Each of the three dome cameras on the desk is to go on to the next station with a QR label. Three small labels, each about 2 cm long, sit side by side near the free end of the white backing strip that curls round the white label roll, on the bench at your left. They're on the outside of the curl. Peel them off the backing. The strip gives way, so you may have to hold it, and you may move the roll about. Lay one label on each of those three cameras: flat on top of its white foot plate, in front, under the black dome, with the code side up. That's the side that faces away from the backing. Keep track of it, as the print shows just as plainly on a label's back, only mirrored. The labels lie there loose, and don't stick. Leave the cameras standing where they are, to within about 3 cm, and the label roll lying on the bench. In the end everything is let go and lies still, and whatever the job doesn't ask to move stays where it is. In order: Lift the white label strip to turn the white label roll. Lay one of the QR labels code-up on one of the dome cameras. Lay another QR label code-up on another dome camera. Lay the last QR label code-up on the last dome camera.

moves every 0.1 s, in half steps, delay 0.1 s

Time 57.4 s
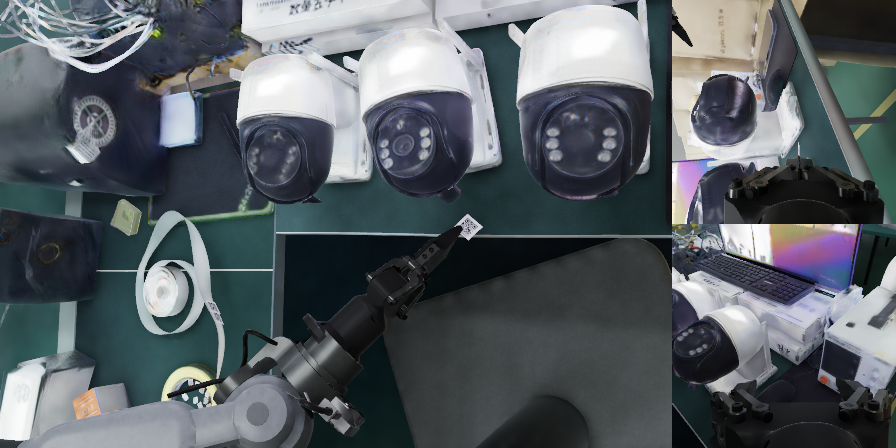C561 R528631282447559561575500566090e535609154 L449665260562537569475593472000e330590188

L523504506501498498500
L524508509e519532482
L526506510e521534479
L524506511501500498500
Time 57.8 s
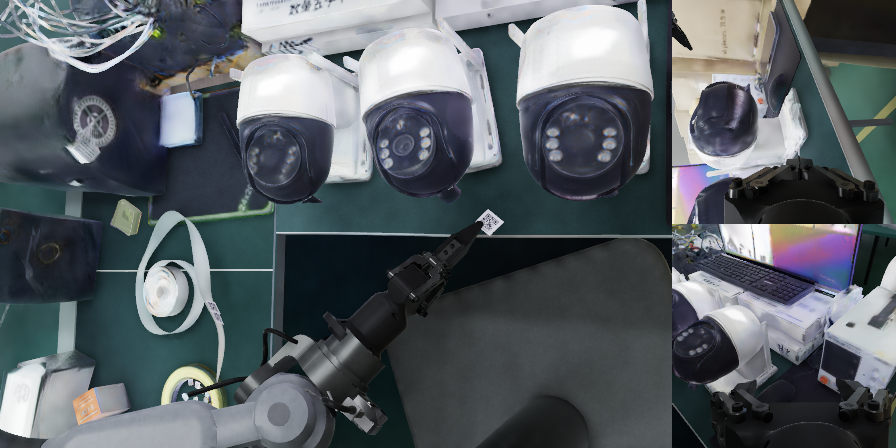C561 R528631282447559561575500566090e535609154 L455665261561536570476593473000e335596188

L527504512
L525506512503500499500
L525506512e525530485
L517506510e521530474
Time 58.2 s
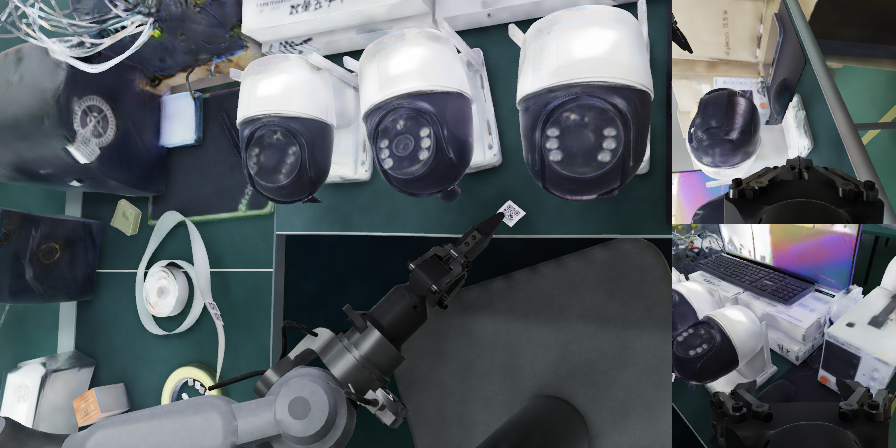C561 R528631282447559561575500566090e535609154 L461666264562534570477594475000e339600188

L517506512499498497500
L521506516
L524506515
L523506517e524522491
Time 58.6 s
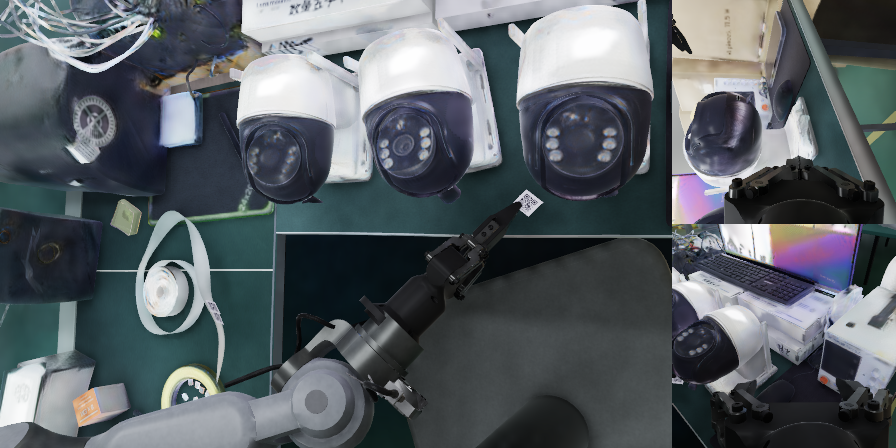C561 R528631282447559561575500566090e535609154 L465666266562534571478594475000e343604187

L520508518501500498500e526526486
L521508516
L520508518
L516504514
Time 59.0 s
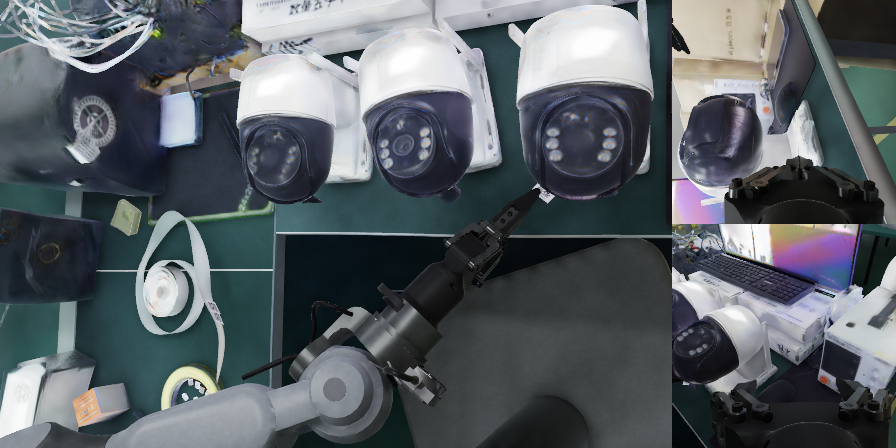C561 R528631282447559561575500566090e535609154 L470667270562533571479595475000e348608186

L514506513e520518489
L515508516e523520488
L517508516
L514508517
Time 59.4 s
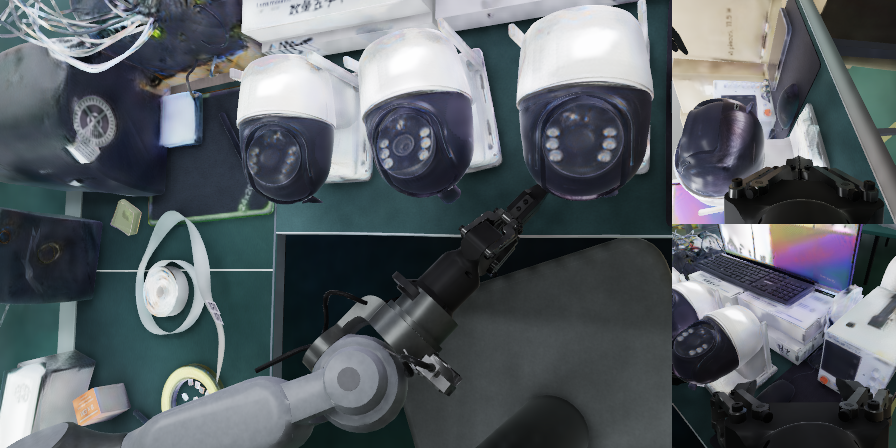C561 R528631282447559561575500566090e535609154 L473668273562533571479595475000e352611186

L513508515
L512508512e519512493
L509506513502500501500e518514490
L508506510
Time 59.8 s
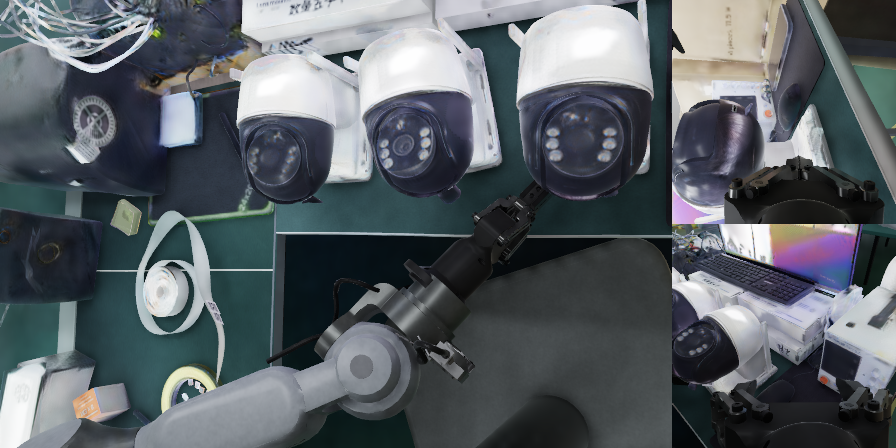C561 R528631282447559561575500566090e535609154 L476669276562532571479595476000e355612187

L506506507
L506504505
L506506507
L507504508
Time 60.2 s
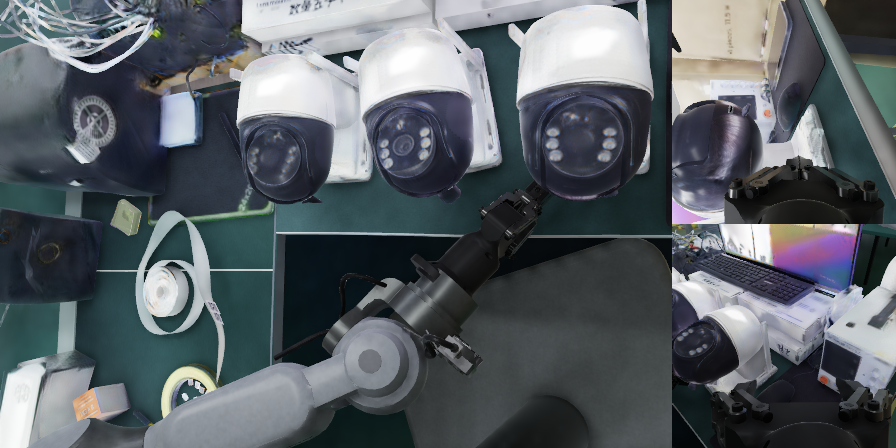C561 R528631282447559561575500566090e535609154 L477669277562532571478595476000e357614187

L506504507e511510490
L506504507e511510490
L504508506
L506506507
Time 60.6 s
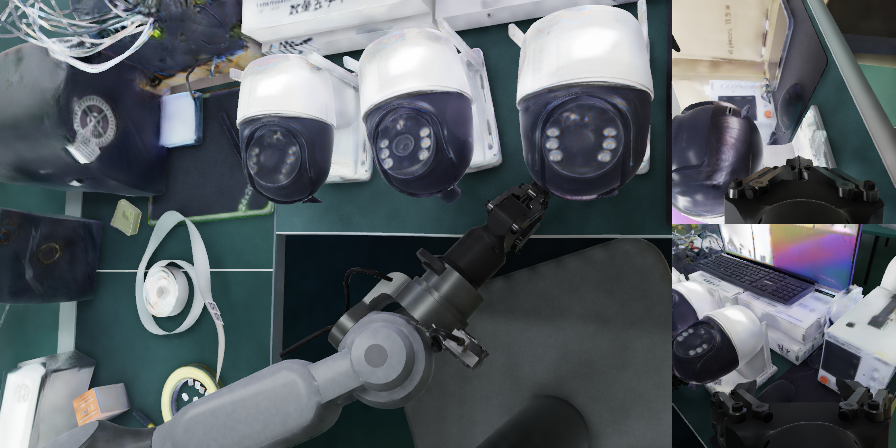C561 R528631282447559561575500566090e535609154 L479670279562532571479595476000e360615186

L506506507
L506504507
L504504506
L506504507
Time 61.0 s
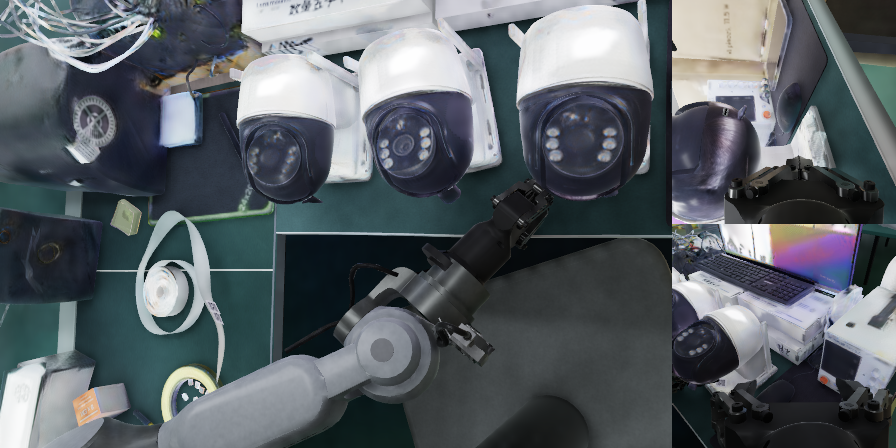C561 R528631282447559561575500566090e535609154 L480671280562532571478595476000e361615187

L505506509
L503504508e510506493
L500502504e506506492
hold
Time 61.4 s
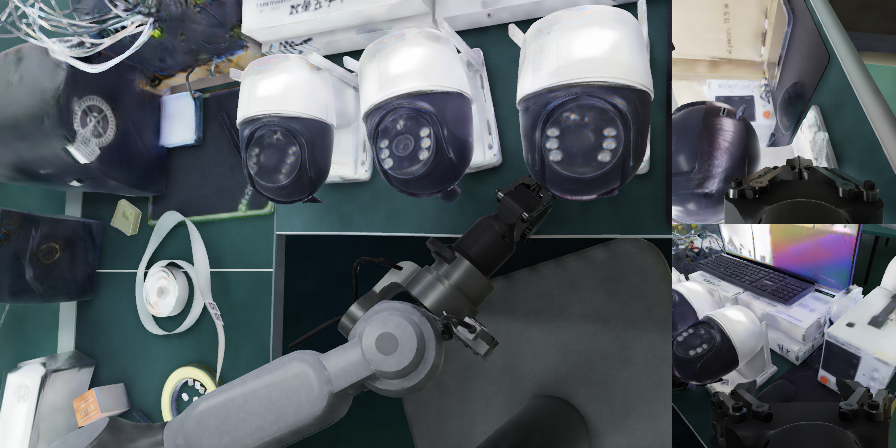C561 R528631282447559561575500566090e535609154 L481671282562532571479595476000e362616187

hold
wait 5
L500500500500500500514
L500502500500500500508
L500502500500500500505
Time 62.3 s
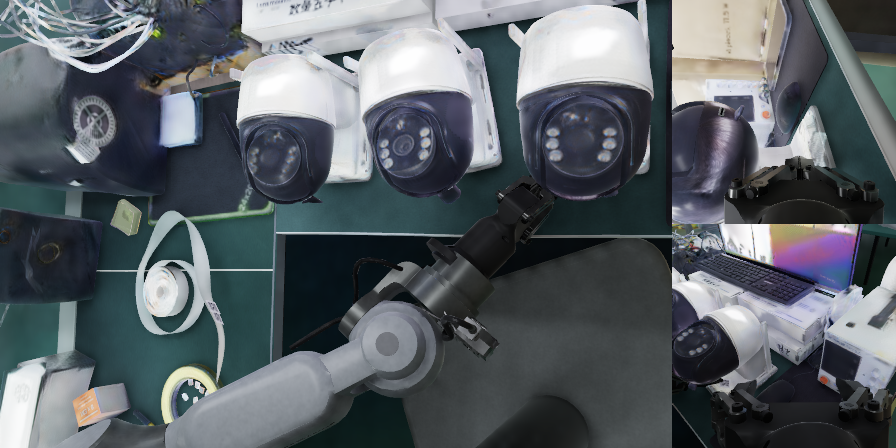C561 R528631282447559561575500566090e535609154 L481671281562532571478595476005e363616186

hold
hold
hold
L496498494
L492498490
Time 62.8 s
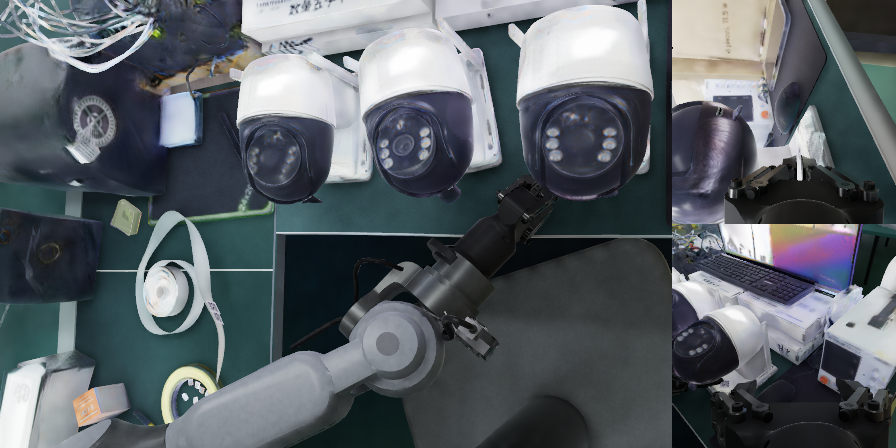C561 R528631282447559561575500566090e535609154 L481672281562532571478595476007e362616186

L483498484
L481496478
L480494476
L483492475
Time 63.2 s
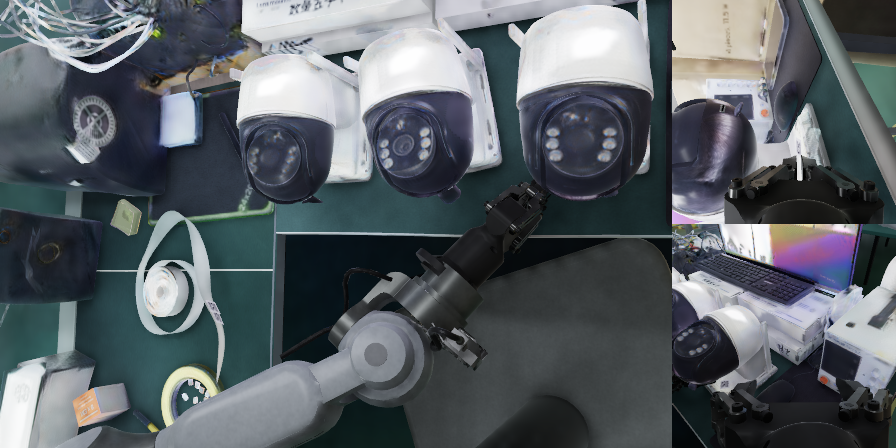C561 R528631282447559561575500566090e535609154 L477671277562532571478595476007e359615184

L487494481
L487496481498500499508
L483494479497500501508e482498476
L480494476497500503506e481496474
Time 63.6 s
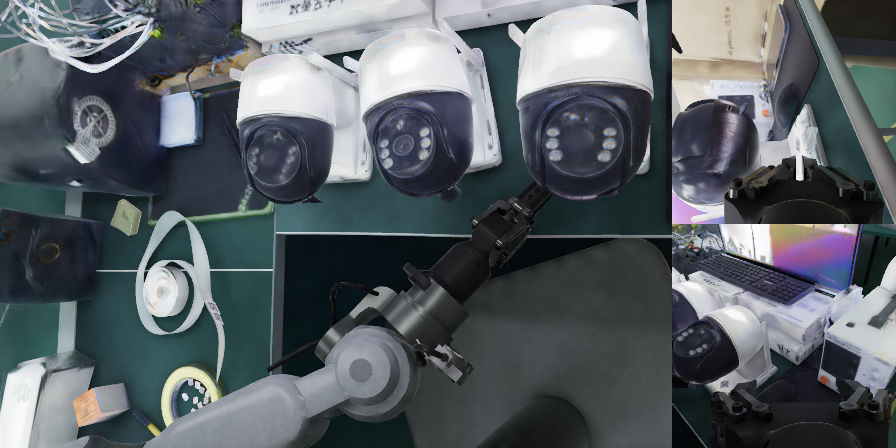C561 R528631282447559561575500566090e535609154 L474670274562533571478594475013e355614180

L484490477
L483490479
L481492480497500501500
L480492477
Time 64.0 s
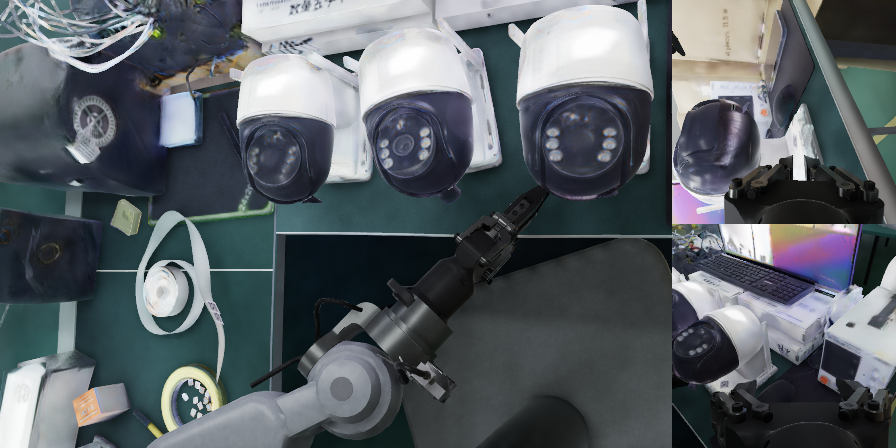C561 R528631282447559561575500566090e535609154 L470668269562535570477594474014e351613177

L488494483497500501500
L487496485496502505500
L482494483494502504500
L476492485494502504500e478490481
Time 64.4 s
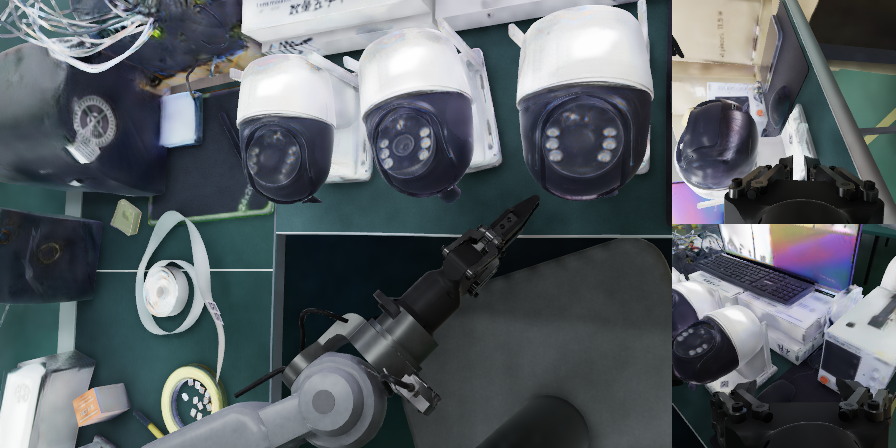C561 R528631282447559561575500566090e535609154 L467667266562538569475593471014e347611174

L478492481493502506500e481490480
L477490483496500505500
L478490481496502505500
L477494483494502504500
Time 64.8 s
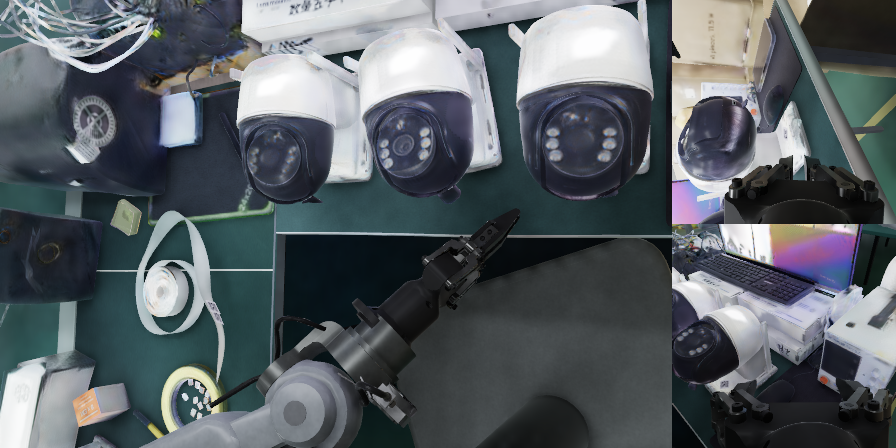C561 R528631282447559561575500566090e535609154 L463666263561543567472590468014e343609172

L476492489493502506500
L474492490492502507500
L475488493493502506500
L473490492491502505500
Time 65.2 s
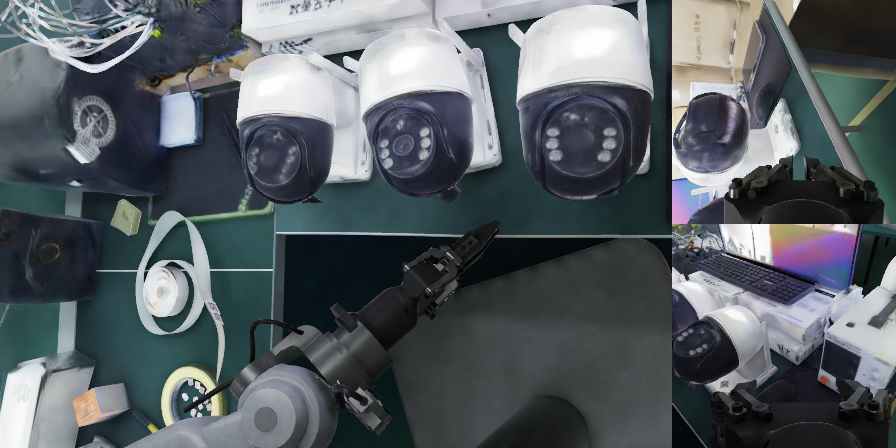C561 R528631282447559561575500566090e535609154 L457666260560549563467587464014e339605171

L472492494490502507500
L471490496492502507500
L479490497496502505500
L479492497496502505500
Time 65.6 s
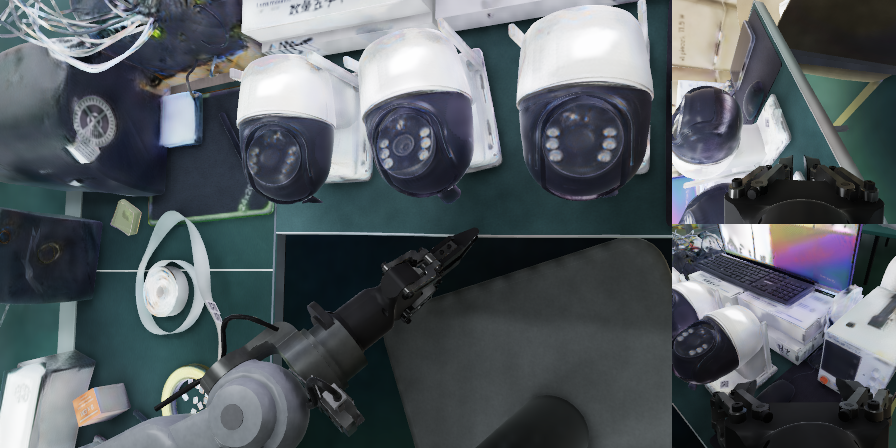C561 R528631282447559561575500566090e535609154 L452664258558556559462583459014e334601171

L474496495492502507500
L471492496492502507500
L471490496490502507500e485486493
L471492496490502507500e488486492
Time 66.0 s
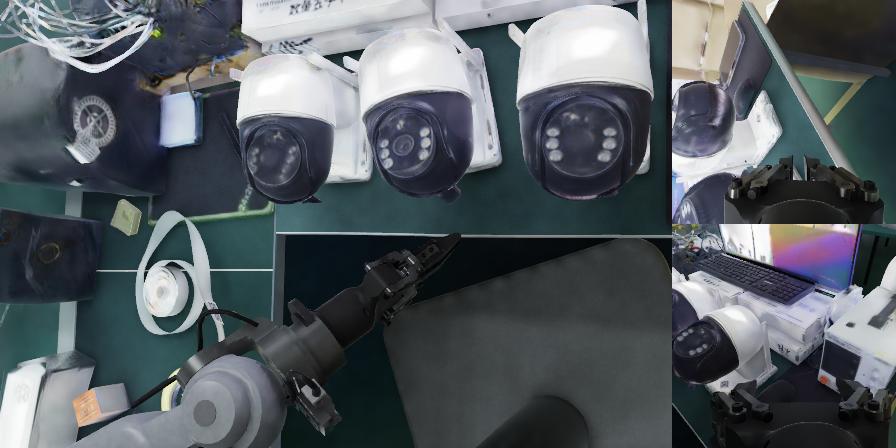C561 R528631282447559561575500566090e535609154 L447664256557562554458579455014e331598171

L471490496492502507500
L478494494495502506500
L479492497496500505500
L475494493491502505500
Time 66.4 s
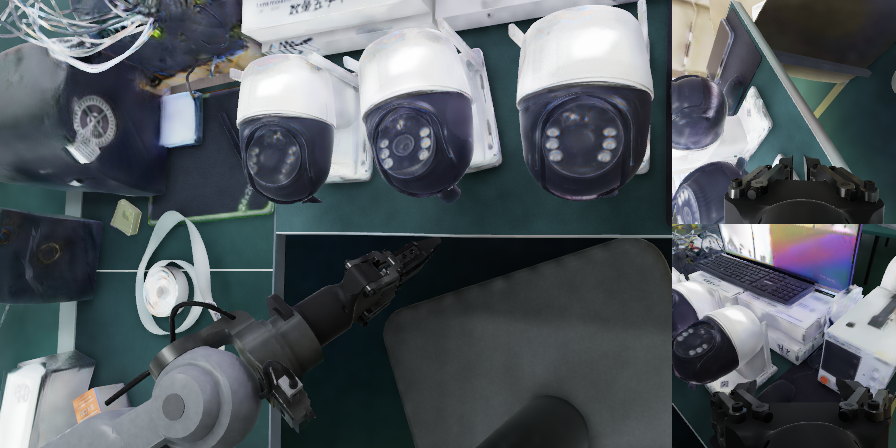C561 R528631282447559561575500566090e535609154 L442663255554567550453574451014e329596171

L471492496490502507500
L470490499492502507500
L472490494492502507500
L469492495492502507500
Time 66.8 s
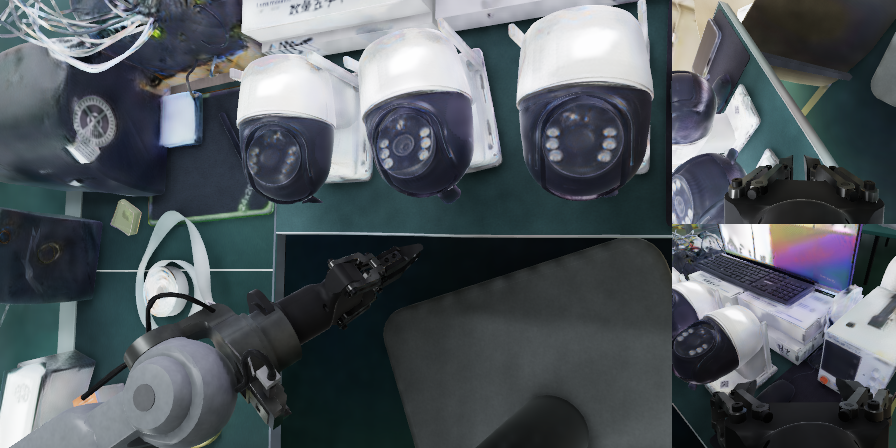C561 R528631282447559561575500566090e535609154 L436662253552573544449568447014e327592171

L479494497494502504500
L477494498495502506500
L474494495492502507500
L471490496492502507500
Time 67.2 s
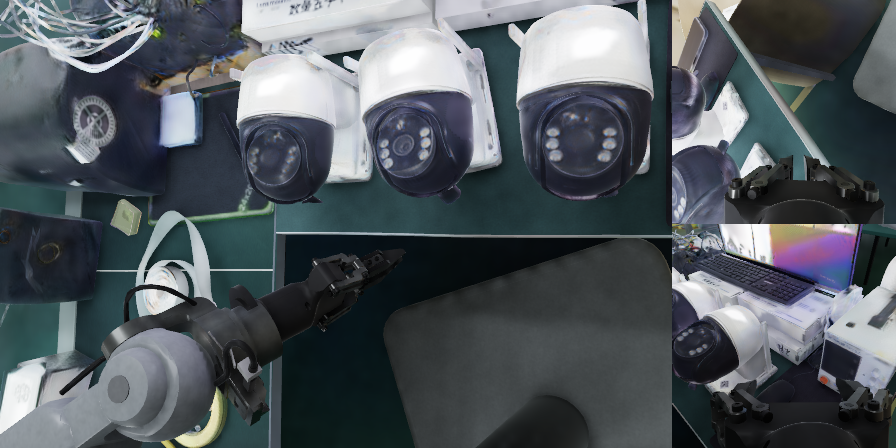C561 R528631282447559561575500566090e535609154 L431662251548579539445562444014e324589172

L469492495492502507500
L471492496492502507500e495492498
L471492496492502507500e496494498
L480494495494500504500
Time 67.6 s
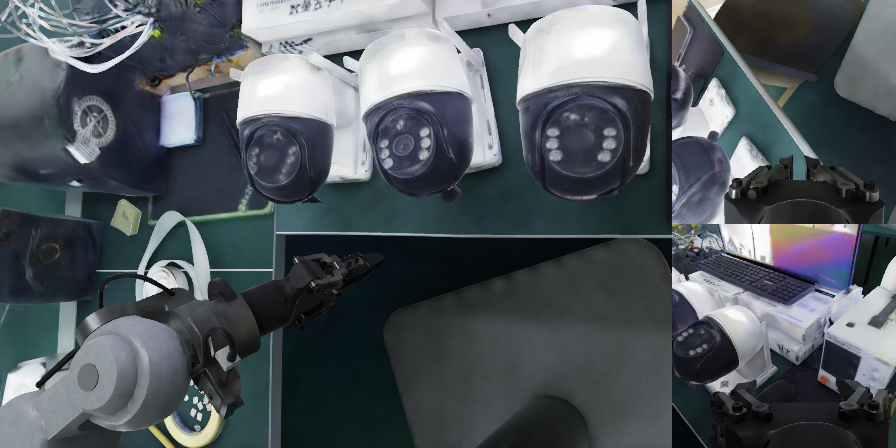C561 R528631282447559561575500566090e535609154 L425660250545583533441555441014e323587172

L478496496493500506500
L474494495492502507500
L470492497492502507500
L469492495490502507500
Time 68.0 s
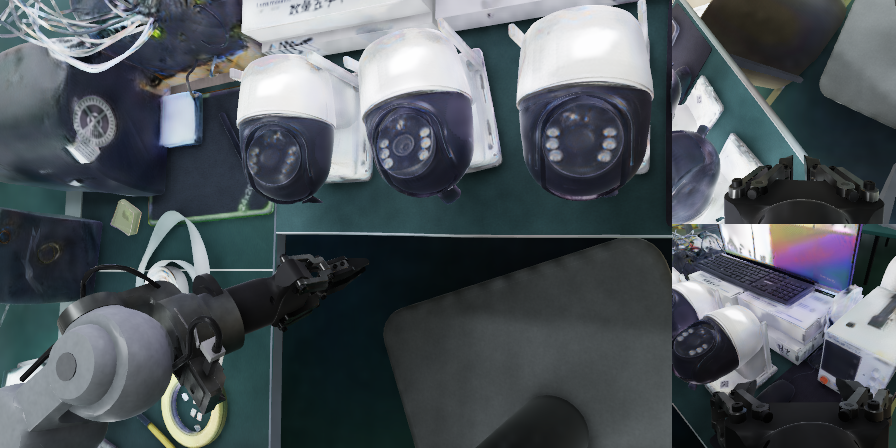C561 R528631282447559561575500566090e535609154 L421660249542587528438550439014e322585173

L469492495492502507500
L469494497492502507500
L478496496493502506500
L474496499495500506500
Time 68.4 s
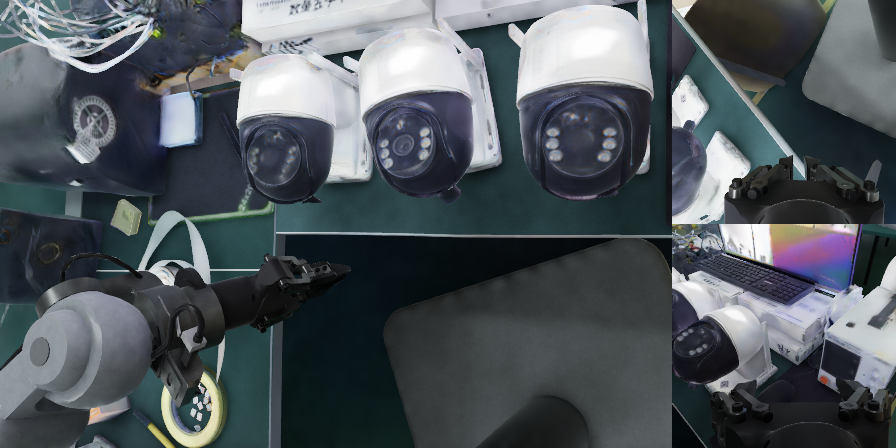C561 R528631282447559561575500566090e535609154 L415659247538590521434542437014e321583174

L471494496492502507500
L469494495492502507500
L469494497492500507500
L468494494490502508500
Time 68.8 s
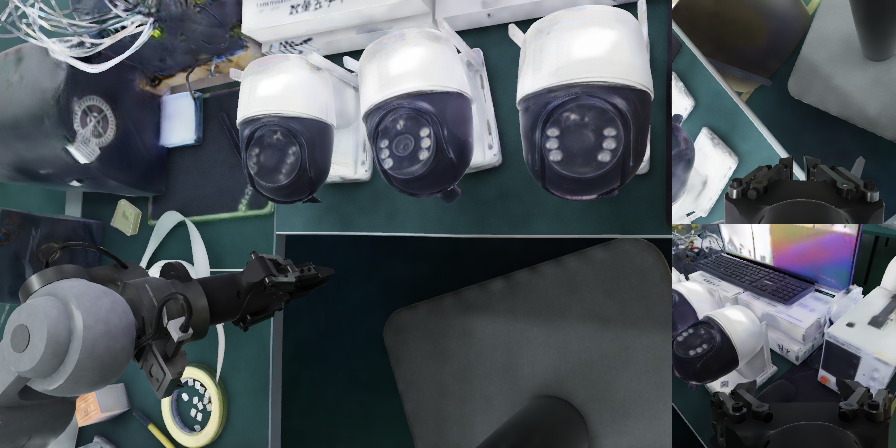C561 R528631282447559561575500566090e535609154 L410658245534593516432536436014e320581175

L469492497492502507500
L478494501496500505500e498496504
L478496496493500506500
L474496495490502507500
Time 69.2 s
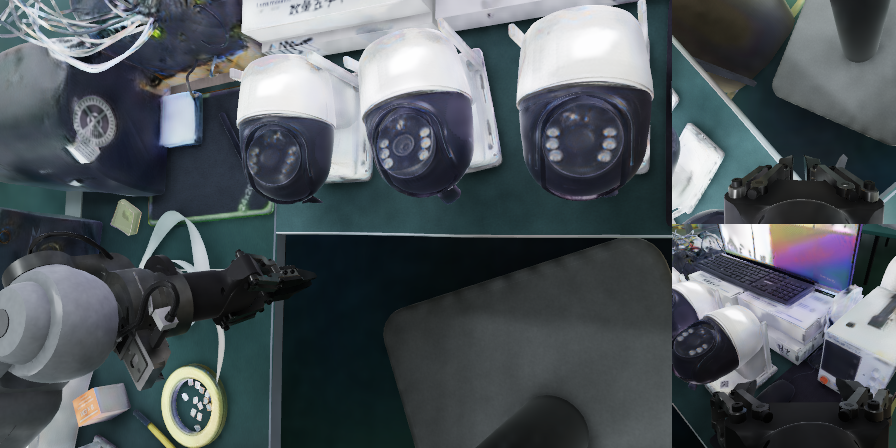C561 R528631282447559561575500566090e535609154 L404657243529595509429528435014e319579176

L471494496492502507500
L469494497492502507500
L469494495490502507500
L469494497491502509500e491470520
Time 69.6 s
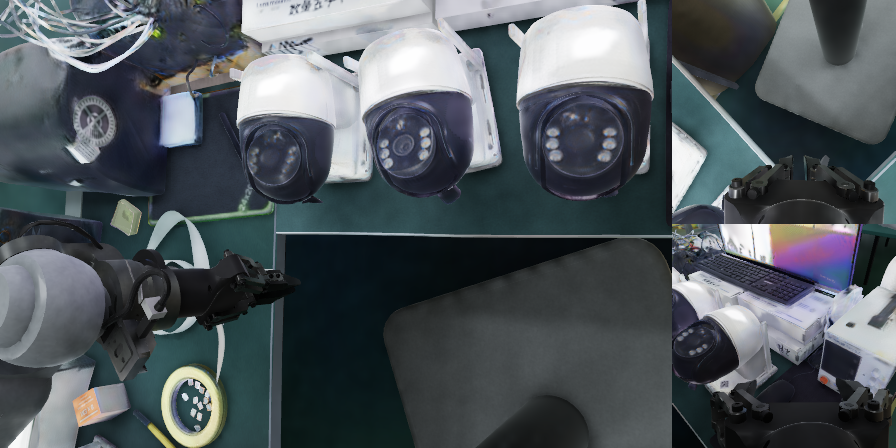C561 R528631282447559561575500566090e535609154 L399656242524597502427520435014e319577178

L477494498495500506500e491468520
L476496495493500506500
L471498491490502507500
L470496493491502509500
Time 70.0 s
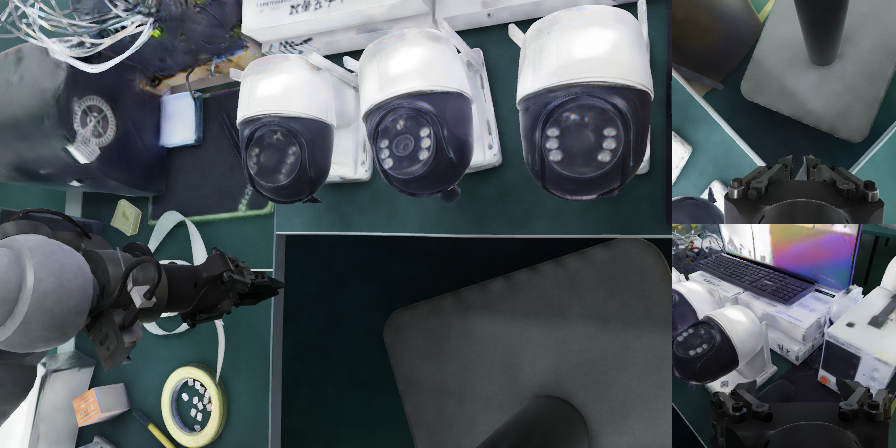C561 R528631282447559561575500566090e535609154 L393655241520598497425513435014e317573181

L472494494491502509500e493466521
L472494494490502507500e491458524
L467494496492502507500
L474498495493500506500
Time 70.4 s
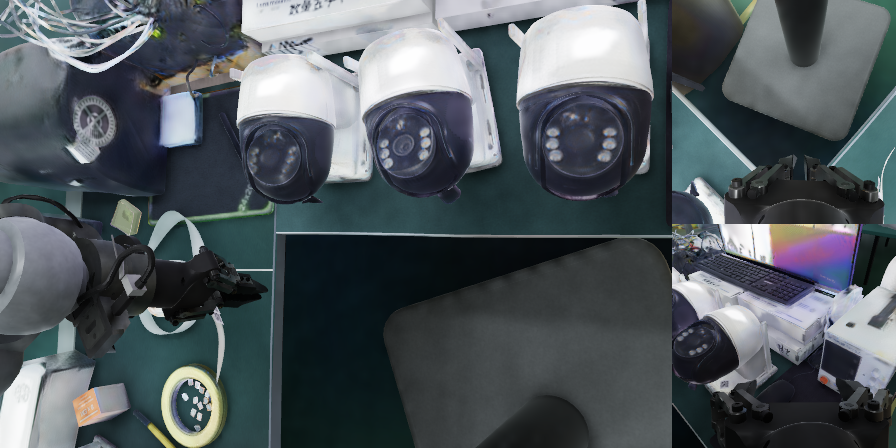C561 R528631282447559561575500566090e535609154 L388654239514598490423505436014e317568185

L477498494492500507500
L471498491490502508500e494462522
L473496492490502507500e495452526
L465496495491502509500
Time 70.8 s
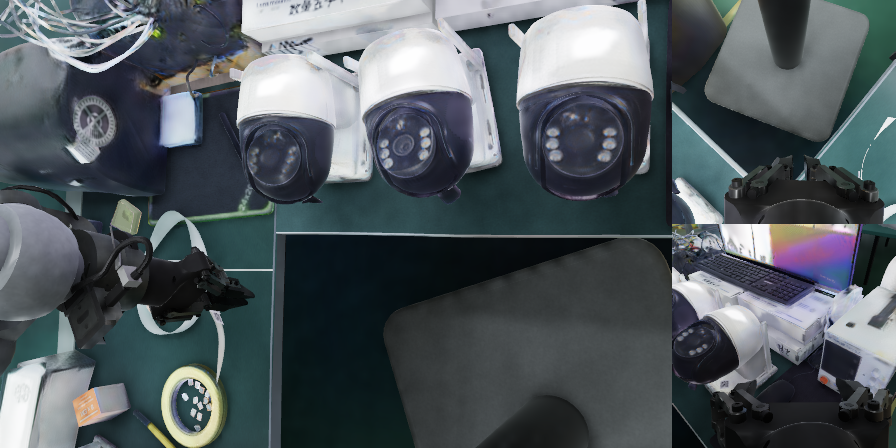C561 R528631282447559561575500566090e535609154 L384654238510598484423498437014e316564187

L468496492492502507500
L472496494492502507500
L478498494493502506500e499460522
L482502496493502506500e499454526
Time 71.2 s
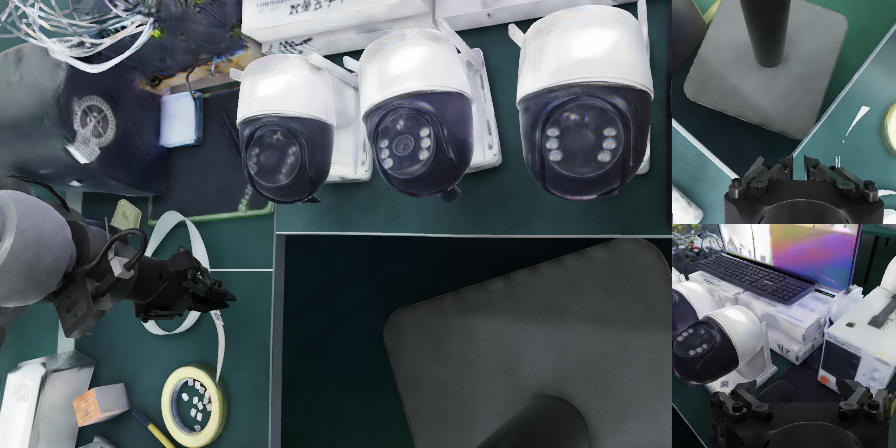C561 R528631282447559561575500566090e535609154 L378653236505597478422490438014e316559190

L474502495494502508500
L478502494493500506500
L483502494494500504500e502470519
L484502497494500504500e503460523
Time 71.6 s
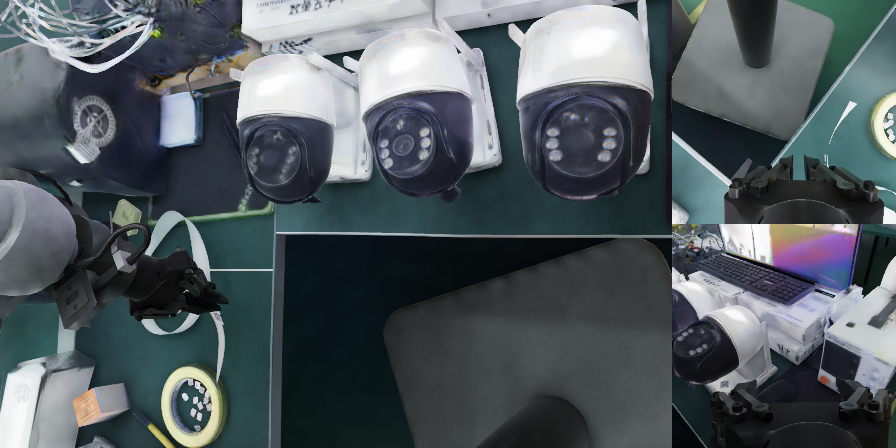C561 R528631282447559561575500566090e535609154 L375654235501597474422485440014e316555193

L479502497496502505500
L484502497496500505500
L486502496e505468518
L488502497497500503500e507460523
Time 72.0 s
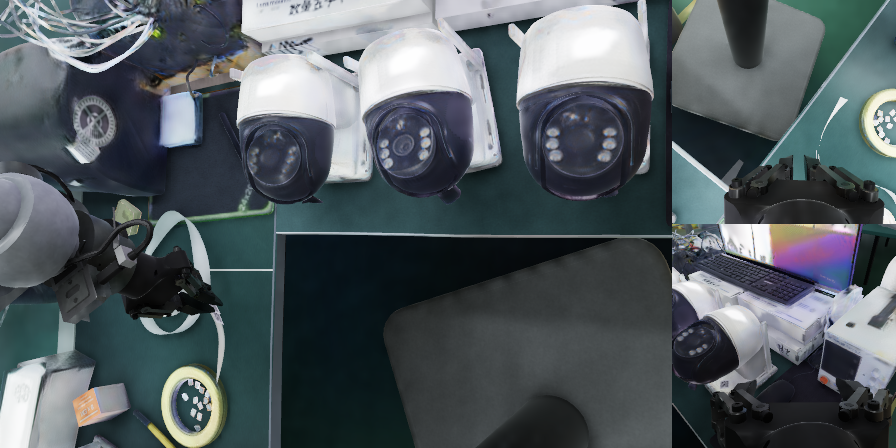C561 R528631282447559561575500566090e535609154 L372654234499596471422481441014e317549197

L483500499496502505500
L488502497496502505500
L490500498e508470517
L492502498e509462519
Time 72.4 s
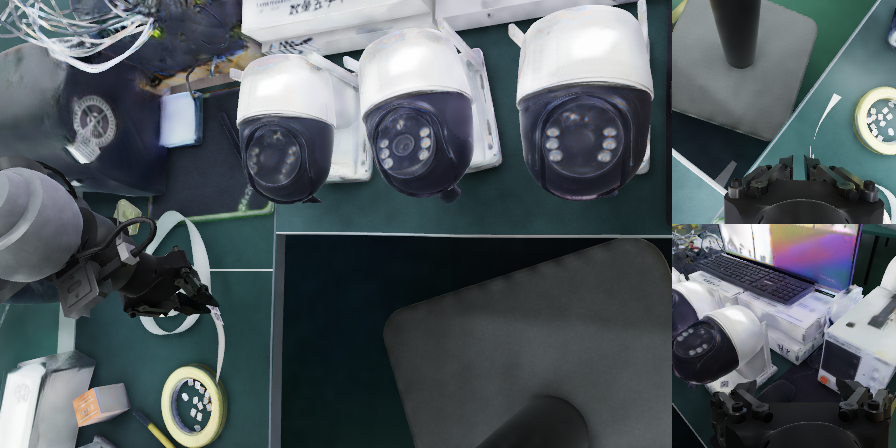C561 R528631282447559561575500566090e535609154 L370655234497595469421478442014e318545200

L485502500498500504500
L486504496496500505500
L489502495
L491504496497500503500e512470521
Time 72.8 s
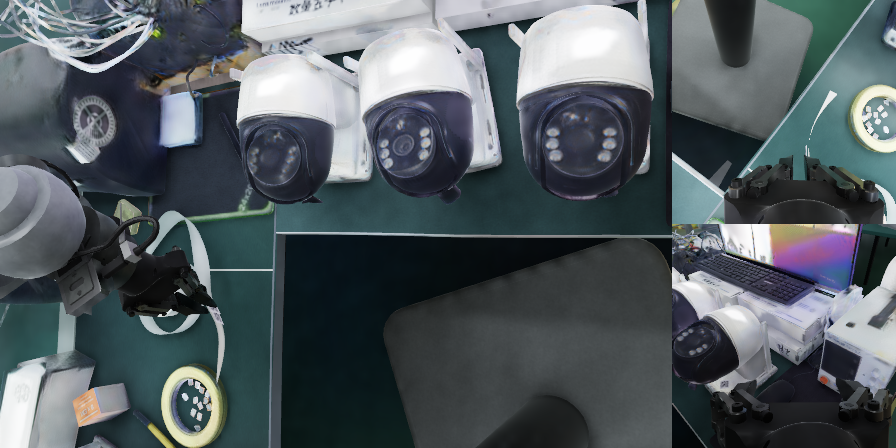C561 R528631282447559561575500566090e535609154 L368655234495594468421476443014e320540203

L489504495e517464525
L487500500498500504500
L492500498
hold
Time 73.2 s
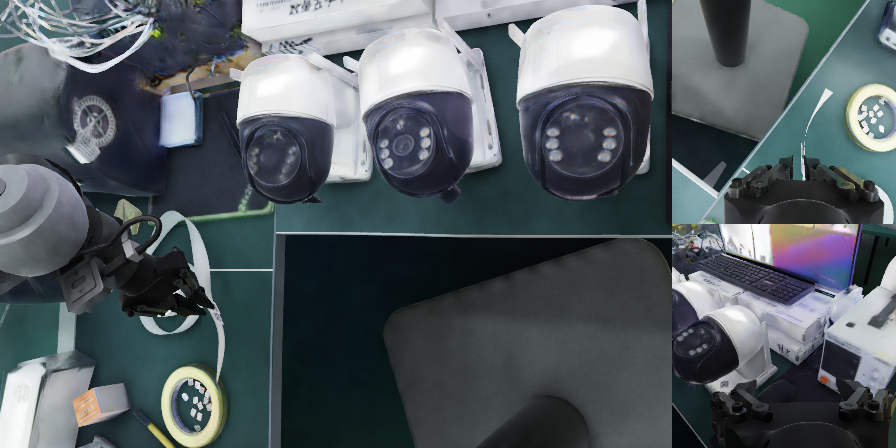C561 R528631282447559561575500566090e535609154 L367656233493594466422474443014e321537205

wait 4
L497506497
L496514494
L497520492
L498522490e509494513
L500518491e510490516
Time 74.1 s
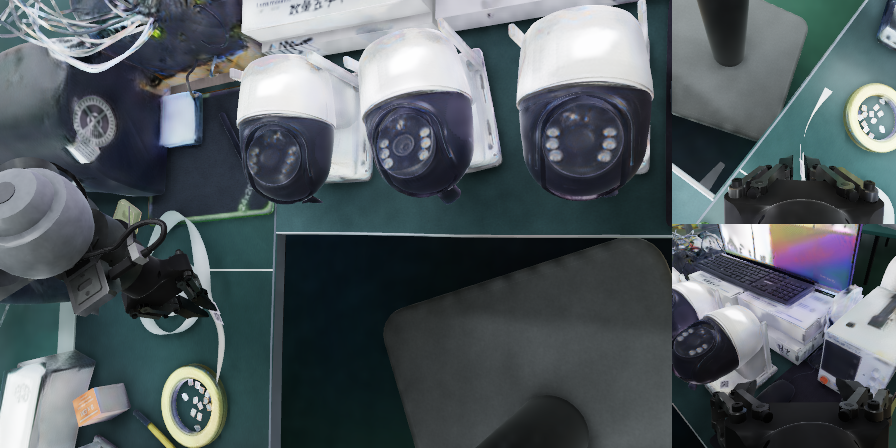C561 R528631282447559561575500566090e535609154 L367659232494594466422474443014e322537206

L497512497
L500506500
L500504500
L501504498500500500492
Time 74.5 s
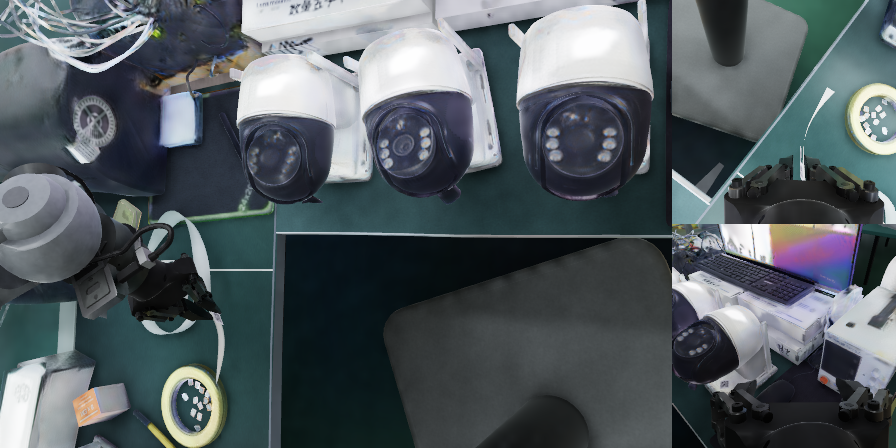C561 R528631282447559561575500566090e535609154 L366660232493594466422474443014e323536207

L499506497500500500492e507490510
L499506497500500500495e508490510
hold
hold
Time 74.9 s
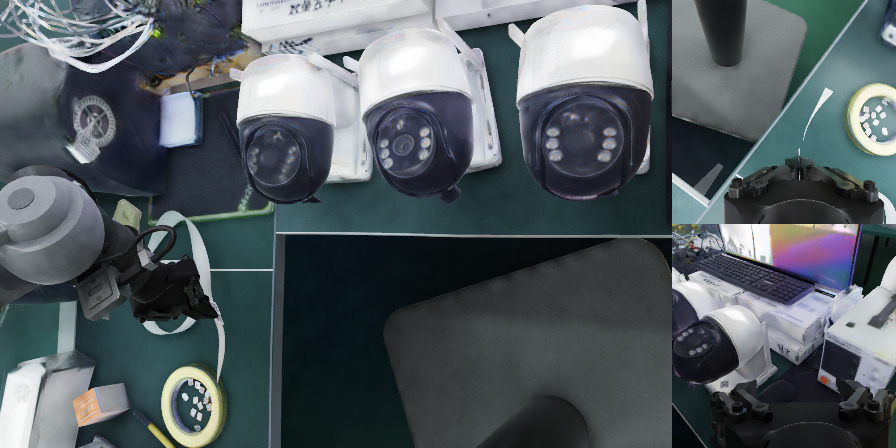C561 R528631282447559561575500566090e535609154 L366661231493594466422473443003e323535208

hold
L502500501500500500496
hold
hold
